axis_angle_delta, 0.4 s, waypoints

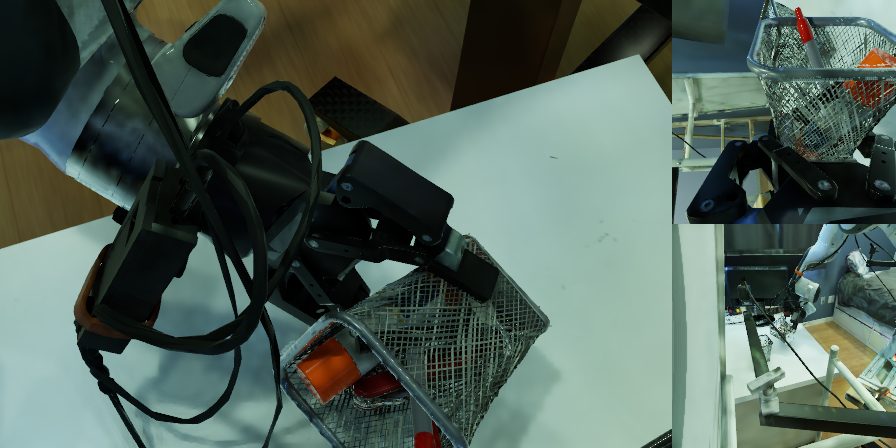R 465 202 86, -30 88 -37, 30 -28 -91, 76. Camera 648 291 557, -34 -32 -88, -69 73 0

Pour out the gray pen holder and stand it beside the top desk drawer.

position: 0.1 0.5 0.4; rotation: -0.31 0.89 -0.33 19.9; gripper: 5.0
